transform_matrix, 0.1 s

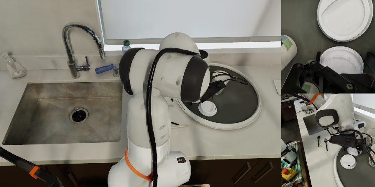R 467 -287 31, 11 -20 -97, -48 85 -22, 88. Camera -241 36 913, 65 -2 -76, -4 -100 0
matrix: -0.870 -0.482 0.106 0.467 -0.493 0.847 -0.198 -0.287 0.005 -0.225 -0.974 0.031; gripper: 0.088

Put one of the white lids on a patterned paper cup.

matrix: -0.866 -0.486 0.119 0.470 -0.501 0.843 -0.197 -0.286 -0.005 -0.230 -0.973 0.033
